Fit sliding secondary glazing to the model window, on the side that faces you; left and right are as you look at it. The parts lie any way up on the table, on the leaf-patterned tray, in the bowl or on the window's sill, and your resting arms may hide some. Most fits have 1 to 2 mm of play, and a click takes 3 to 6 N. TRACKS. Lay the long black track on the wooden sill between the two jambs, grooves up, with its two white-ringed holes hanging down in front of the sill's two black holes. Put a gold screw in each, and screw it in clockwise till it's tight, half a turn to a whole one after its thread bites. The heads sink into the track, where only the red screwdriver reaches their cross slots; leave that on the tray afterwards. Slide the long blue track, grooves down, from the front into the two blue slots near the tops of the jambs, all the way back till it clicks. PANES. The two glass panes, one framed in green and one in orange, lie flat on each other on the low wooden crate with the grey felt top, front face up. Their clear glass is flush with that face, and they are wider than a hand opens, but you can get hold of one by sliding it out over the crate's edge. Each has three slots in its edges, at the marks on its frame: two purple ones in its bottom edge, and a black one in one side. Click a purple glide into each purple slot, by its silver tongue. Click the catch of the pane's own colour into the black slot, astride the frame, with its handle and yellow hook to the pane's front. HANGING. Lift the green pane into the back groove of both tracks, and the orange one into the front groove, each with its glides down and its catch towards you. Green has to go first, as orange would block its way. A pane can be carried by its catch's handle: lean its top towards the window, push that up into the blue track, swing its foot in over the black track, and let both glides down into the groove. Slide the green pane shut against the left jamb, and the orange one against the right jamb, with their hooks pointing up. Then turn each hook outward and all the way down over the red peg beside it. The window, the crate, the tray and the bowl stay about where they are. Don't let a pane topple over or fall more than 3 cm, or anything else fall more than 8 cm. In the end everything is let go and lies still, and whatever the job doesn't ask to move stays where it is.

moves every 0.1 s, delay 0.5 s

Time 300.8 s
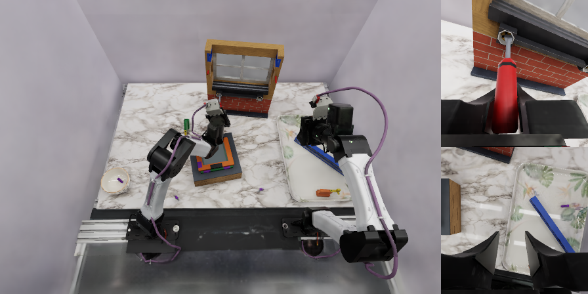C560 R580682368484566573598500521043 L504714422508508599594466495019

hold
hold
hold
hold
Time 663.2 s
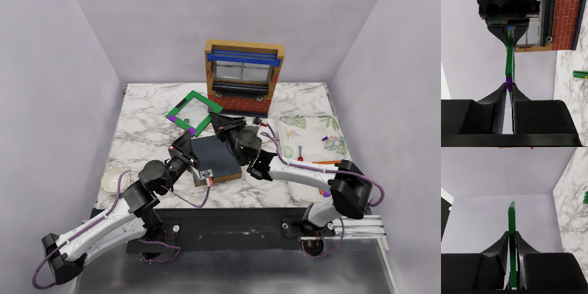C560 R495661376464498593497600501010 L478661354556499583496600504009

R496500496
R496500496
R496500496 L500500499
R496500496 L499500498
R496500496
R496500496
R497501497 L500501499500500500514
R497501498 L500501500499500500508
R497501498 L500502500499500500507
R498499498 L501503500
R498499498 L501503500
R498499498 L501503500
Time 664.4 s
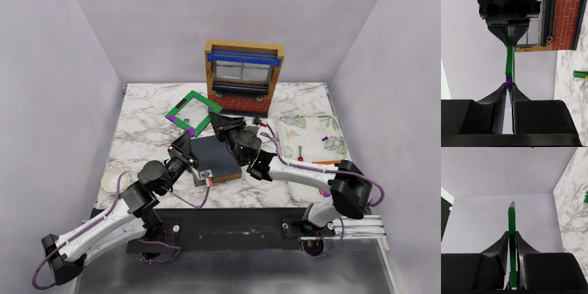C560 R495660375465498593497600501010 L477660354556498583496600505010

R498499498 L501502500
R498499498 L501502500
R498499498 L501502500
R498500498 L500502499
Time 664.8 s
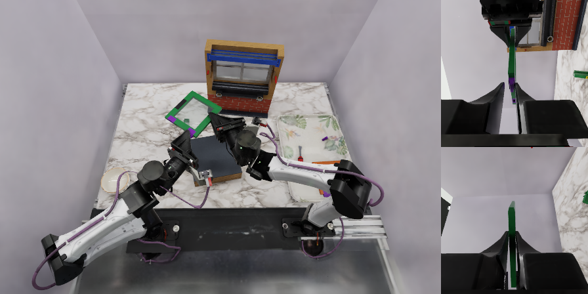C560 R495661375465498593498600501010 L477660354556498583497600505018

R498500498 L499502498
R498499498 L498502497
R498499498 L498502496
L498502497
L499502498
L499502499
L500503499
L500503499
L500503499
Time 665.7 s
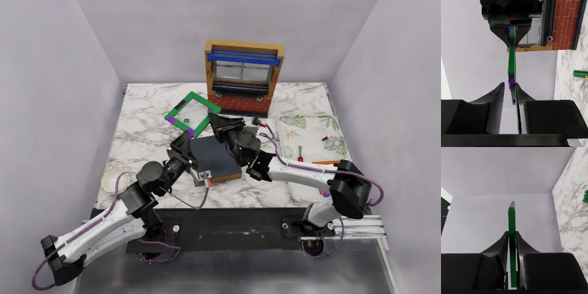C560 R494661375464498593498600501010 L477660353557498582496600505018

L500503500
L500503500
L500503500
L500503500
L500502500
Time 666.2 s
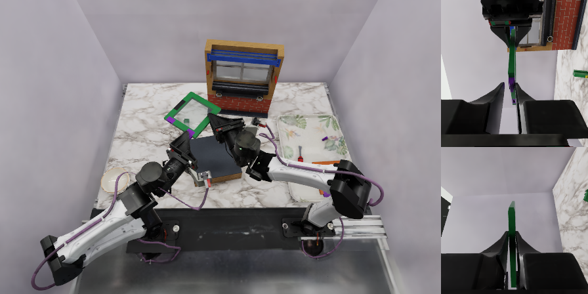C560 R494661374464498593498600501010 L476660353557498582497600505018

hold
hold
R501499501
R501498501
R501498501
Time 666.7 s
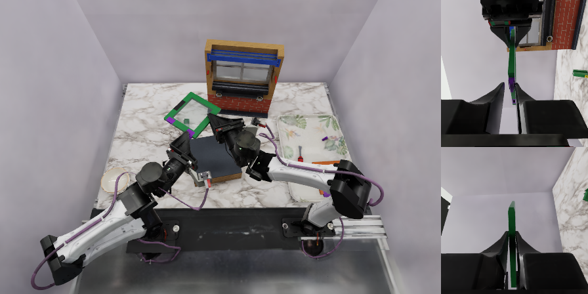C560 R494661374463498593498600501010 L476660353556498583496600505018

hold
hold
R501498501
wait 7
R506501504500504499491 L496497502
R507501505500505499491 L496497502502497500483
R507501504500505500491 L496497502502498500483
R507500504500504500491 L497498502501498500490
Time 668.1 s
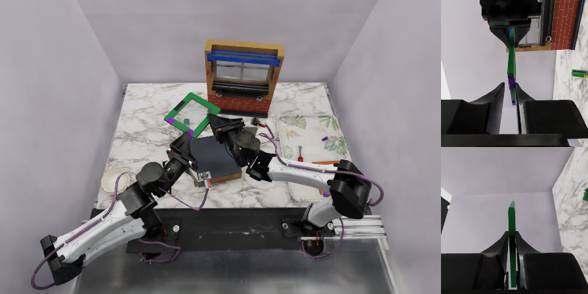C560 R493661374462498592497600501010 L477661352557499582496600504017

R506500504500504500491 L497498502501498501491
R506500503500504500491 L498499501501498501491
R506500503500504500491 L498498501
R506500503500504500491 L498499501
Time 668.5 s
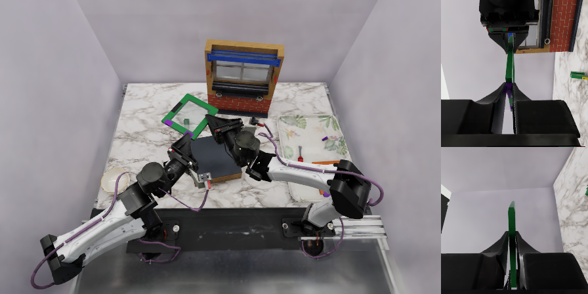C560 R492661373459499591497600500010 L478661352558499581496600503010

R505500503 L498499501
R505500503 L498499501
R504501503 L498499501
R503501502 L497500501
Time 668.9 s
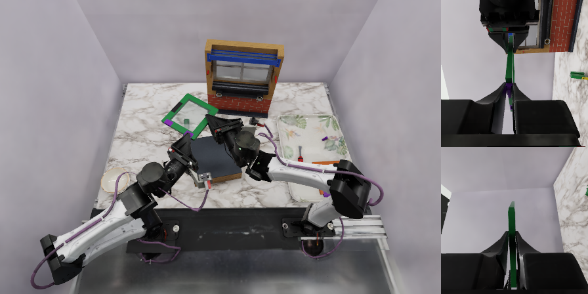C560 R492661373460498592497600500010 L478661352558499581497600503010

R502501501 L498500501
R502501501
R502501501 L498500501
R502500501
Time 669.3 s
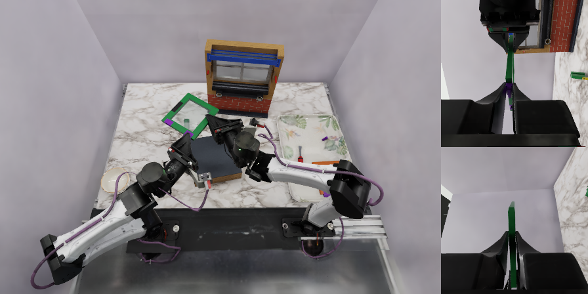C560 R492661373461498592497600501010 L478661352558499581497600504010

R502501501
R502501501
R502501501
R502501501
R502501501
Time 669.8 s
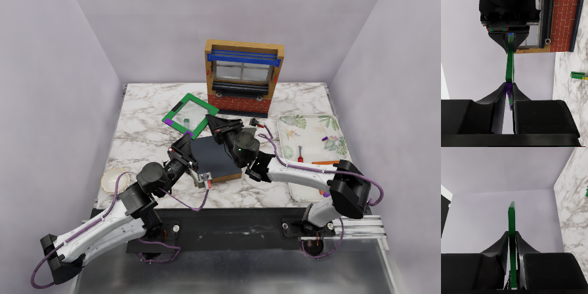C560 R492661373461498592497600501010 L478661352558499582497600504010

R501501501
hold
R501501500
R500501499
R499501498
R499501498
R498501497
R497501496
R497501496
R497501497
R496501497
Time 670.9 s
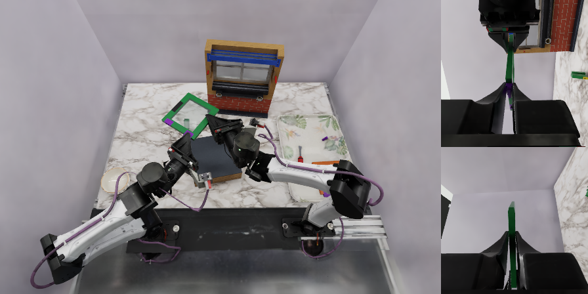C560 R493660373462498592497600501010 L478661352558499582496600504010

R496501497
R496501497
R496500497
R496501498
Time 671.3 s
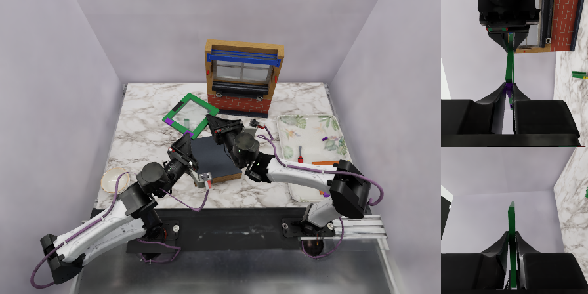C560 R493660373463498593496600501010 L478661352558499582496600504010

R497501498
R497501499
R497500499
R497501499
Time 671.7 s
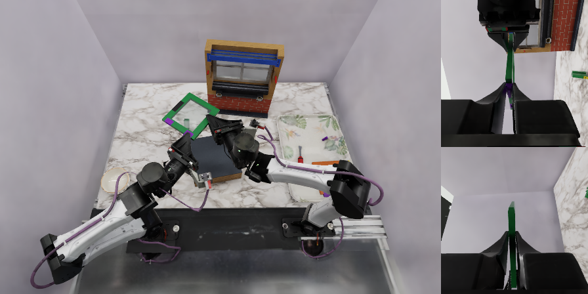C560 R493660373464498593496600501010 L477661352558499582496600504010

R498500499
R498500499
R498500499
R498500499
R498500499
R498500499
R498500499
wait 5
R498500499
R497500498
R498500498
R498500499
R498500498
R498500498
R498500498
R498500498
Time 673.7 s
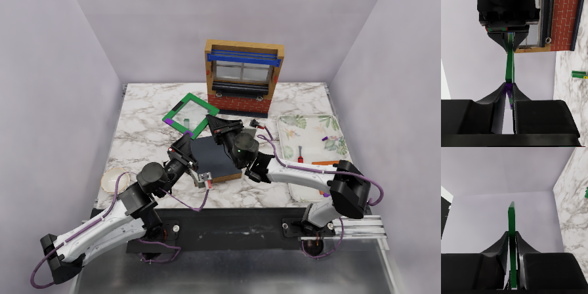C560 R493661373464498593497600500010 L477661352557499582496600504010

R498500498
R498500498
R499500498
R499500498
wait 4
L500500500500500500514
L500500500500500500512
L500500500500500500511
R502500502 L505496498501503498500
R503499504 L504494492501504497500
R503500504 L500494488501504497500
R503500503 L494494480501504497500
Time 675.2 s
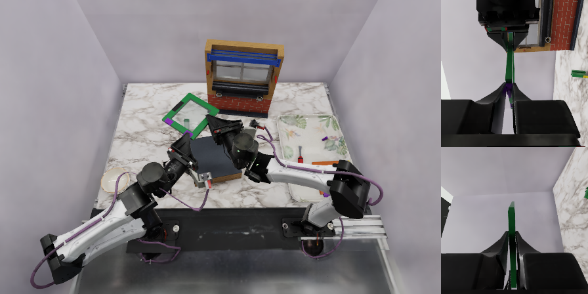C560 R492661372464498593497600501010 L477661352556500583494600503016

R502500502 L490495475501504497500
R501500502 L491498478500503498500
R501500502 L492501481
R501500502 L493505486
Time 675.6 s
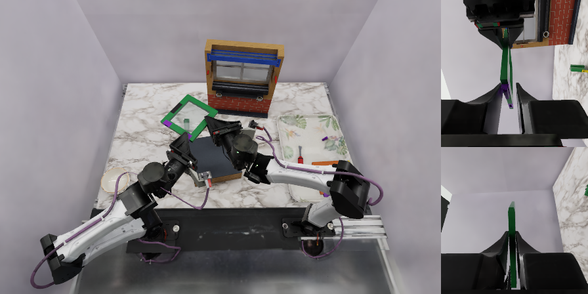C560 R492661371463499593498600501010 L475662353554502584493600503022

R501500501 L493503487
L493500488
L494499490
L495498490
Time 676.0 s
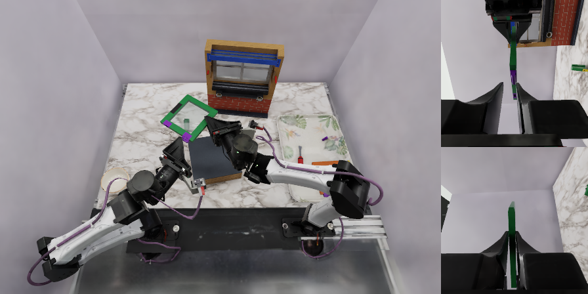C560 R492661371463498593498600501010 L472660346556498583496600505022

L494497490
L494495490500501497500
L495495492500501497500
L497494495500501497500
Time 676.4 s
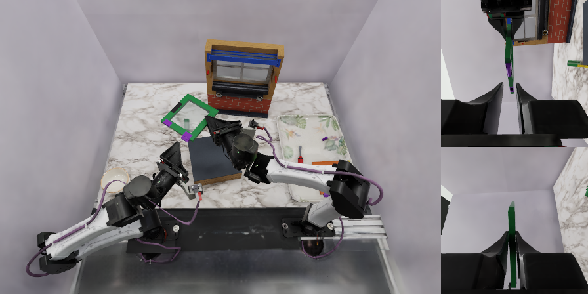C560 R492660372463498593497600501010 L470662343555500583494600504022

L498493497501501497500
L499492497501502496500
L500492497501502496500
L501492497501503496500
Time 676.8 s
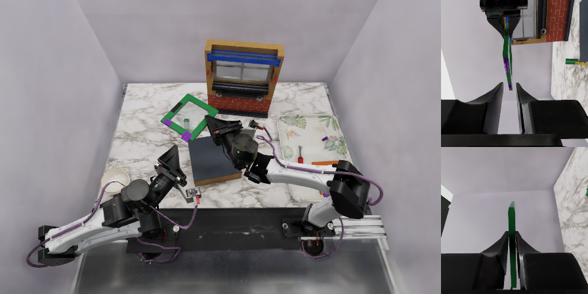C560 R492660372463498593497600501010 L468662340555501583493600503022

L501493497501503496500
L501494498500502497500
L502496498500502498500
L503497499
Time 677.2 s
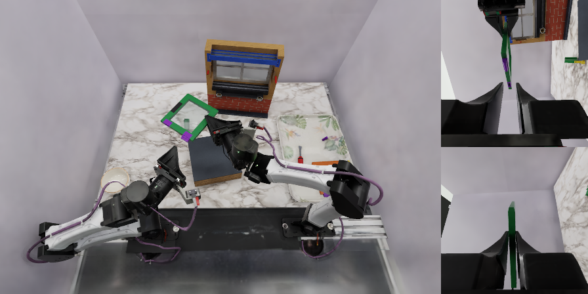C560 R492660372463498593497600501010 L468663340555502584492600503022

L503500499
L503501500
L503501500
hold
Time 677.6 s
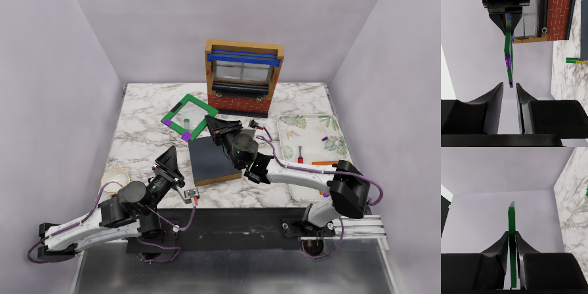C560 R492660372463498593497600501010 L467661340555500584494600504022

hold
R515504500499498492491
R529508501499497485491
R529508500499497485491
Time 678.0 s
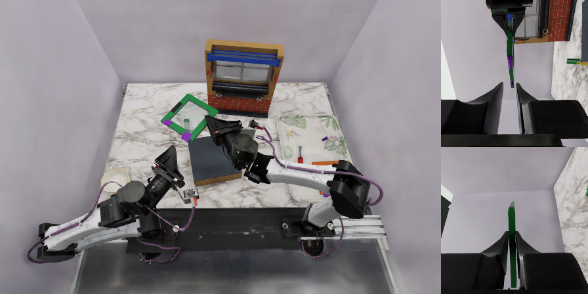C560 R492660372463498593497600501010 L467661339556499583495600504022

R536505497499496481491
R536506493499493478492
R541515491498491471491
R546520491497491468491
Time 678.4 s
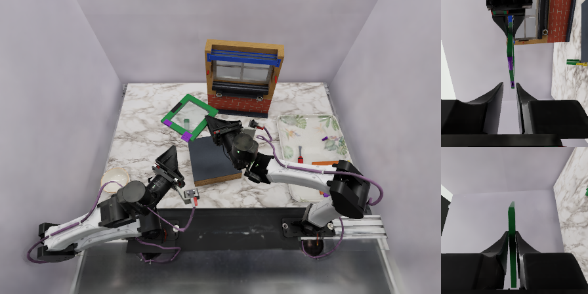C560 R493661372462499593499600500010 L467661339556500583495600504022

R545522491497490467491
R543527489496489466491
R542530488495488465492
R542531487494488465492
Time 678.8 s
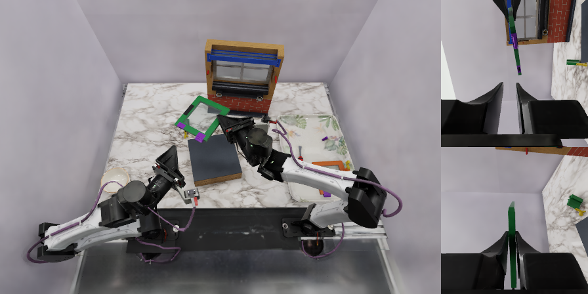C560 R504661373461505592513599500010 L468661339556500583495600504022

R542527486494488465492
R543521486495488467491
R543513486497487468491
R544510486498487469491
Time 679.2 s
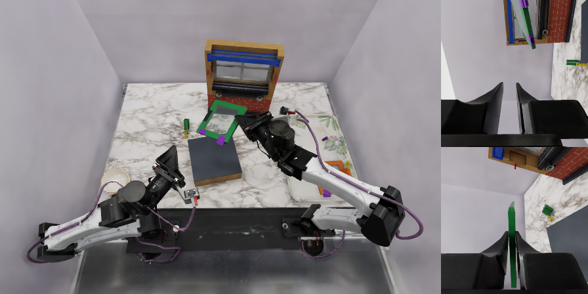C560 R520663374459516590537593500010 L468661339556500583495600504022

R544510486498487469491
R544511485497487469492
R544511485497486469491
R545511485497486469491
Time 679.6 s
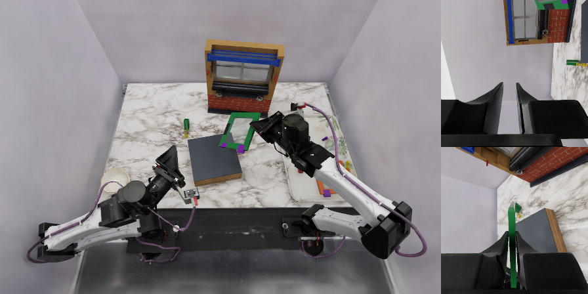C560 R534671373461534586563578498010 L468661339556500583495600504022

R545510485497486469492
R545510485497486469491
R541510486497486470492
R536509487497487473492
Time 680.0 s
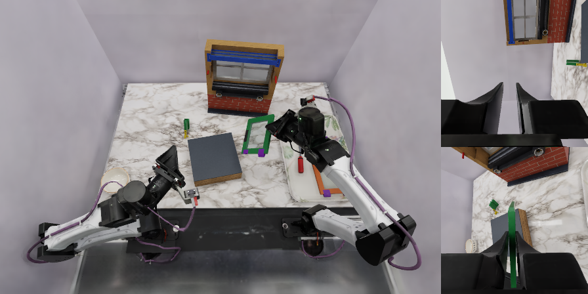C560 R549674373466546582581558501010 L468661339556500583495600504022

R530508488496488477491
R519506490497490484491
R516504492497491486491
R513504493497492488491
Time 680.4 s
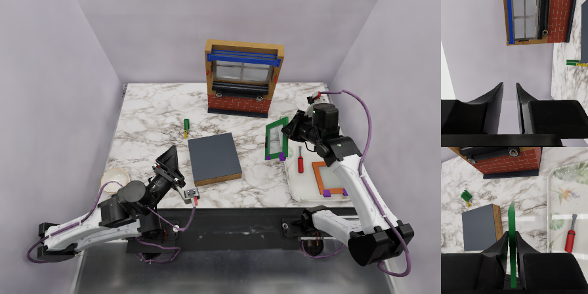C560 R563677371474556579593535506010 L468661339556500583495600504022

R513504494497493489491
R512502494497495490491
R510502494497495491491
R510501495497495492491
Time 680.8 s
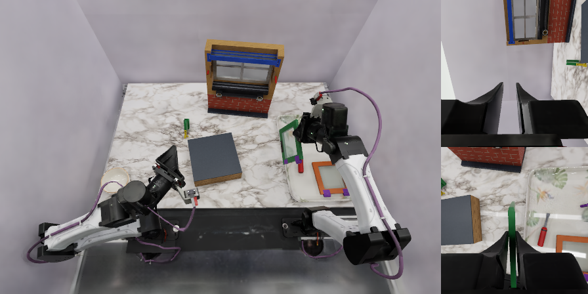C560 R573679370480561576598517512010 L468661339556500583495600504022

R511501495497496492491
R512501495497496492491
R507501495498496494491
R505500495498496495491
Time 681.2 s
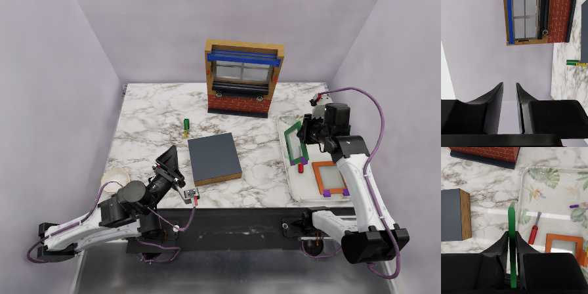C560 R576681369482564575598508516010 L468661339556500583495600504022

R502500496498497497491
R501499496498497497491
R500499495498498498491
R500499495498498498491
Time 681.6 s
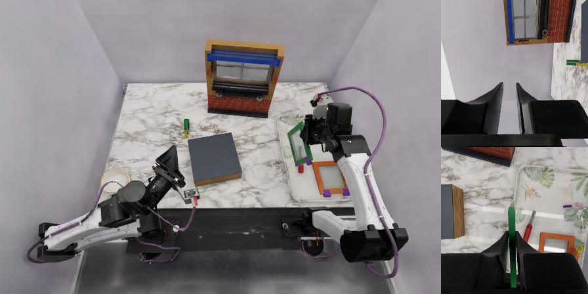C560 R579681369485565574598503518010 L468661339556500583495600504022

R500499496498498499491
R500500497
hold
hold
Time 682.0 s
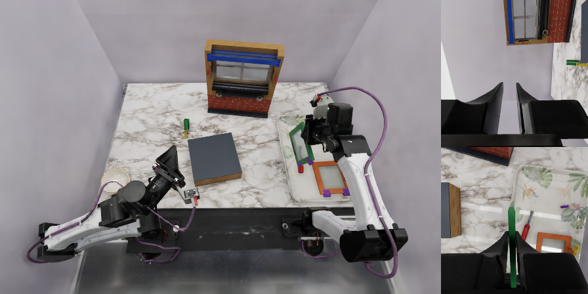C560 R580681369485565574598501519010 L468661339556500583495600504022

hold
hold
hold
L505504509494497496513
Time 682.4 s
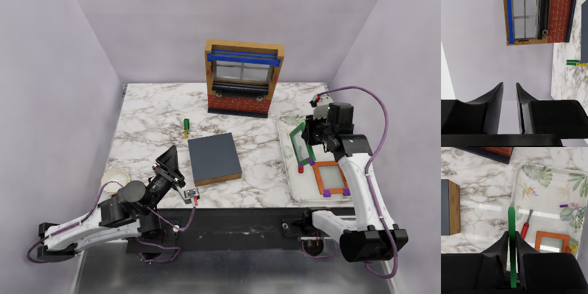C560 R580681368485567573598500520010 L468661339556500583495600504022

L510507518487494492513
L514511526482492487509
L516508529480492483500
L515503528481492477500
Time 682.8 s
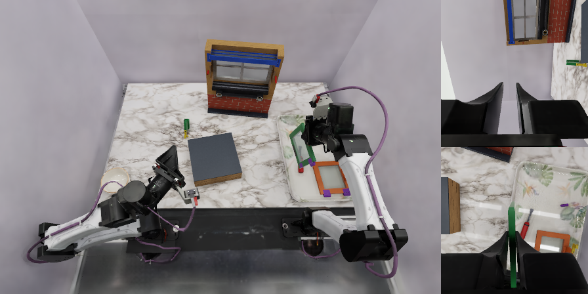C560 R580681368485567572598500521010 L468661339556500583495600504022

L514500528482492474500
L512501528483491473500
L510502529484490473500
L509503530485489473500
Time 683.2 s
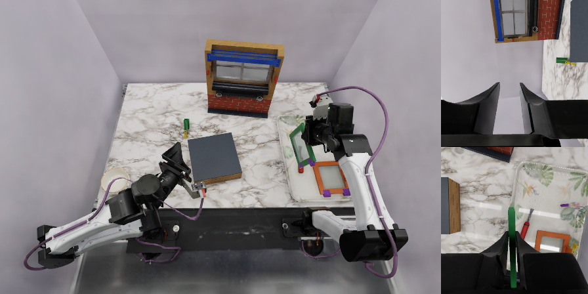C560 R580681368484567572598500521010 L471667345549511586495599490034

L509504532485488473500
L508507533486488474500
L506508533487487474500
L504510533487487474500
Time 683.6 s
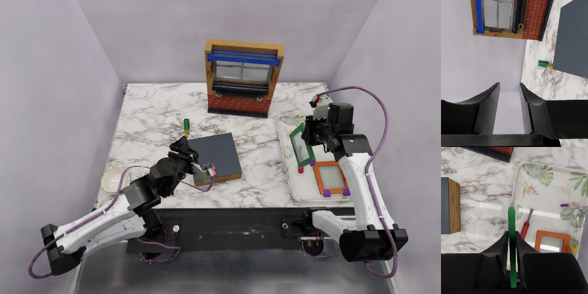C560 R580681368484567572598500521010 L474673355541522589512595471034

L503509533488486474500
L502509535489485474500
L501512535490485475500
L499514534490485475500
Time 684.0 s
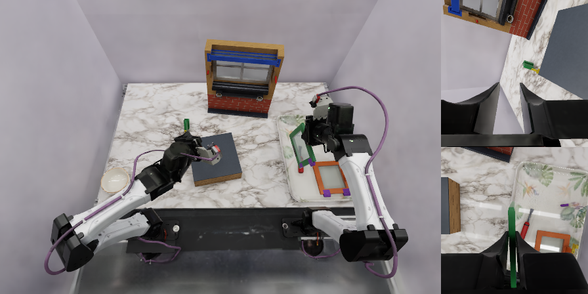C560 R580681368484567572598500521010 L476681365533533589533584457034

L497514534491484475500
L500502525495489480500
L499503525496488480500
L498505527496488480500
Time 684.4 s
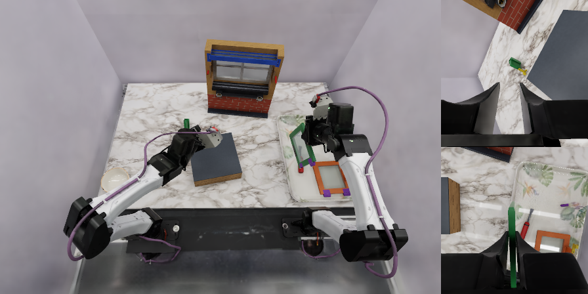C560 R580681368484567572598500521010 L475691375525543587554569451034

L498501524498490484500
L494508526496488484500
L494509526496487482500
L496502524498489484500
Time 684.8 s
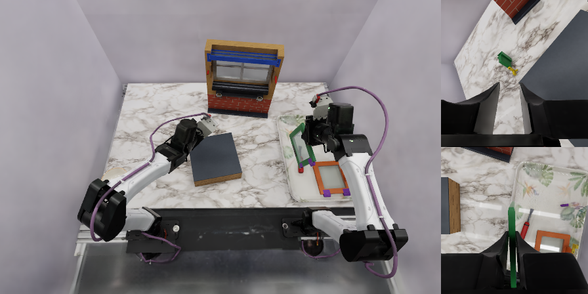C560 R580681368484567573598500521010 L472701383518551584571552453034

L492508525497487484500
L491510525496486483500
L494504524498489485500
L490507524498488485500
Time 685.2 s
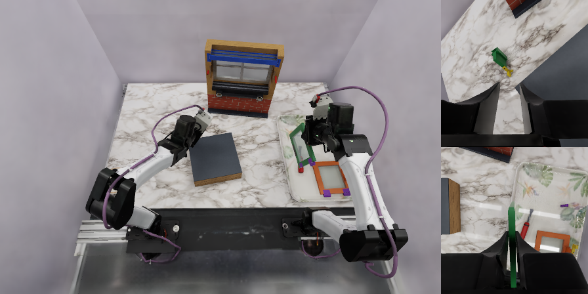C560 R580681368484567573598500521010 L470708389515555582582539459034

L492506521499489486500
L492505522499489486500
L495500519500492489500
L496497517501493490500
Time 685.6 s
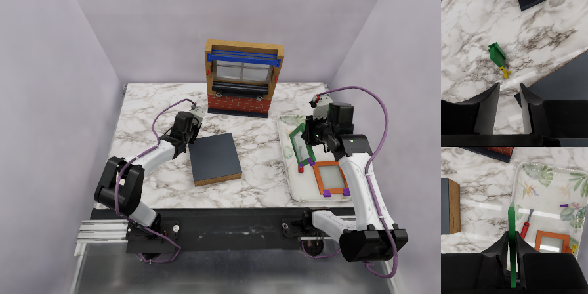C560 R580681368484567573598500521010 L467715394511560579591525468034

L497494516502494491500
L496495516502494492500
L495496515502494493500
L495495514502495494500
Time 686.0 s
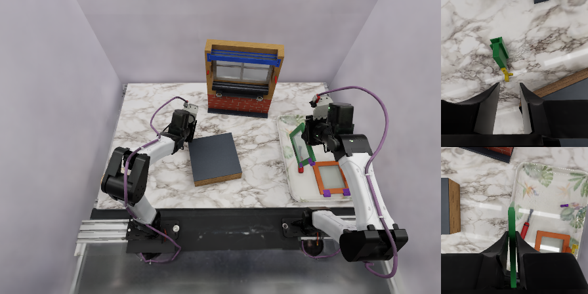C560 R580681368484567573598500521010 L463723398508564576597514478034

L496493514502495494500
L496494514502495494500
L496495514502496494500
L497493513502497495500
